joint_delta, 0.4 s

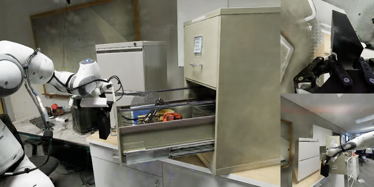R joints -6 -19 21 -134 16 140 -19, 525 173 280, 37 19 -91, -41 91 3, 37. Camera -198 -579 634, 80 55 -23, 55 -83 -6

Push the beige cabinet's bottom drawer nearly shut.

R463585449573480491408463
